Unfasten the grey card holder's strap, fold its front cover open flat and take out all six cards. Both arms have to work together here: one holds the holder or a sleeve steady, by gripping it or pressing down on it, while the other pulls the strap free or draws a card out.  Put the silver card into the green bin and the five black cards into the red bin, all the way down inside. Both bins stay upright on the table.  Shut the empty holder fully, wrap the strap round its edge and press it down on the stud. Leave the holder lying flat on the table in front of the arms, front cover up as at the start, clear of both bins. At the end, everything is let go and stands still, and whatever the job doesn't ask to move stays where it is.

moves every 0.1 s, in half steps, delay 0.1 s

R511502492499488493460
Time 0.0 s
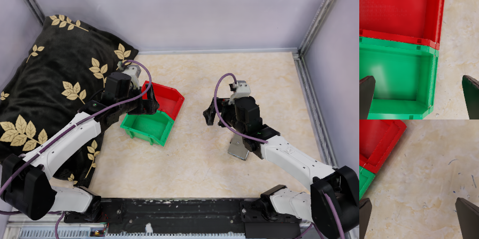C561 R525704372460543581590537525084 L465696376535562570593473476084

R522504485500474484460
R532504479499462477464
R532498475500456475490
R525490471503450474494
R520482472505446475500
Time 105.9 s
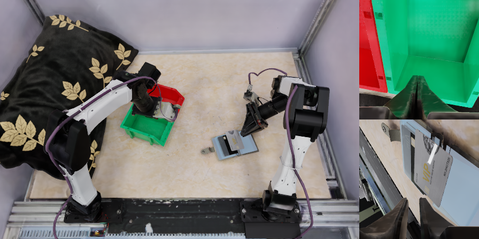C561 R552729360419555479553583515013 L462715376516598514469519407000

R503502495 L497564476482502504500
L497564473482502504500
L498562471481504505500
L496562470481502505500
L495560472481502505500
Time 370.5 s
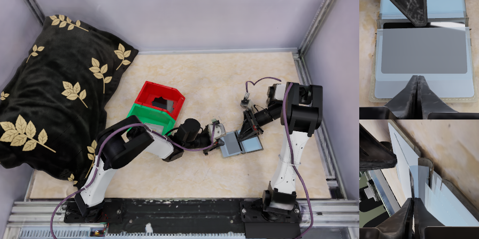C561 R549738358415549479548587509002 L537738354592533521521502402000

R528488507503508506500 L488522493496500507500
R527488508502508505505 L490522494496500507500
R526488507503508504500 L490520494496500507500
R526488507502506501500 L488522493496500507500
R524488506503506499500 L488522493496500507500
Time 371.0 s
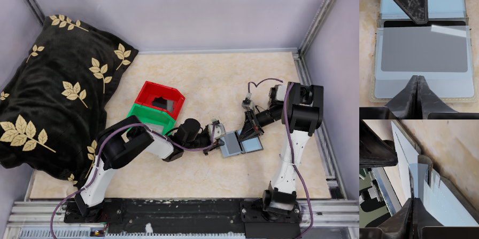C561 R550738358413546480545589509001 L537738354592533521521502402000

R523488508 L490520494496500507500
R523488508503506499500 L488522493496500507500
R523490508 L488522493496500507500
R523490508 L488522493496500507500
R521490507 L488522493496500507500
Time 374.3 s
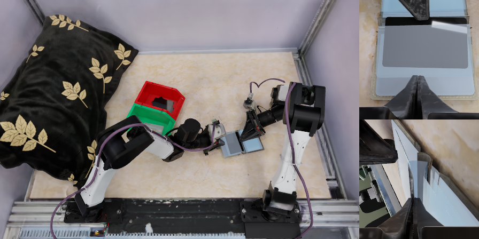C561 R552737358414547481546589509001 L537737354592533521522502402000

R510474510507504499500 L488522493493500508500
R506474510507504499500 L488522493493500508500
R504474509507504499500 L488522493493500508500
R504474509507502499500 L488522493493500508500
R501476510506502501500 L488522493493500508500
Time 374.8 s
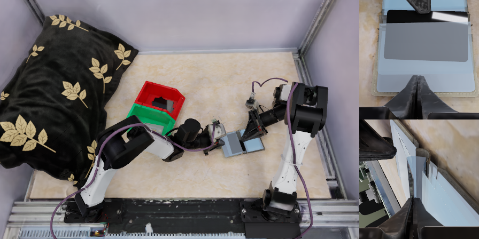C561 R554737359414549482548587510001 L537737354592533521522502402000

R496480507 L488522493493500508500
R484484505501502507500 L488520493493500508500
R478488502498502508500 L488520493493500508500
R481488501498502508500 L488522493493500508500
R483488502498502508500 L488522493493500508500
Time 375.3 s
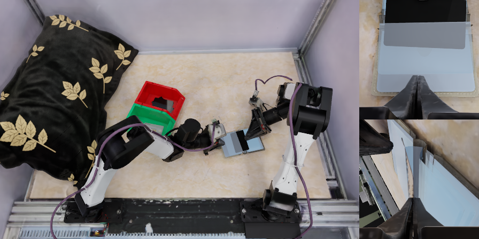C561 R556736359416551484550586512001 L537737354592533521522502402000

R483488502498502508500 L488520493493500508500
R483488502498502508500 L488520493493500508500
R486488501498504508500 L488520493493500508500
R490490501499504506500 L488522493493500508500
R493492501497504505500 L488520493493500508500
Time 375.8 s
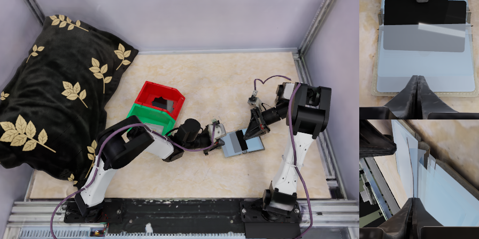C561 R555735359415550484548587512001 L537737354592533521522502402000

R495496502 L488520493493500508500
L488520493493500508500
L488520493493500508500
L488520493493500508500
R506496501 L488520493493500508500
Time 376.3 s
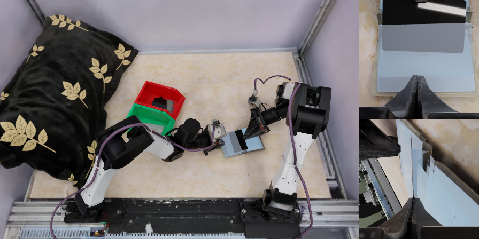C561 R554735360414549484547587511000 L537737354592533521522502402000

R512494502 L488520493493500508500
R518492505 L488520493493500508500
R522492505 L488522493493500508500
R526496503 L488520493493500508500
R530498503 L488522493493500508500
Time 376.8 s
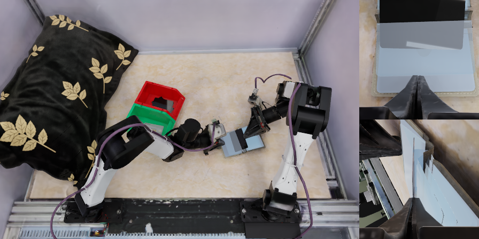C561 R555733360414548484547588512000 L537737355592532521522502402000

R531502501 L489522491493500508500
R526506498 L489522491493500508500
R521512496 L487522491493502508500
R517514494 L487522491493502508500
R517514494 L486522492493502508500
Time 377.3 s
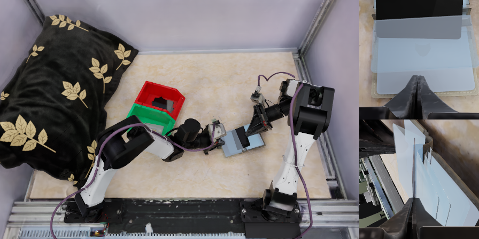C561 R556731361413548485546588513000 L537737355592532522522502402000

R517514494 L487524491493502508500
R516514493 L487522491493502508500
R513514493 L488522489493502508500
R507510492 L488522489493502508500
R505508491497496496500 L490522490493502508500
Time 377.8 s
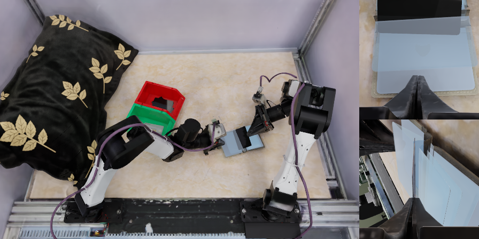C561 R558732362413547486545588512000 L537737355592533522522502402000

R504504493497496496500 L489522491493502508500
R504504493 L489522491493502508500
R504504493 L489522491493502508500
R503504495 L490522490493502508500
R502504497 L490520490493502508500
